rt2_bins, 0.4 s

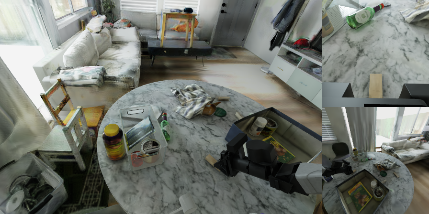R 406 19 24, 84 2 -55, 3 -100 0, 22. Camera 295 453 604, 59 -51 -63, -61 -79 6

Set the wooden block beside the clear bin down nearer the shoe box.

0 128 127 123 129 129 123 200
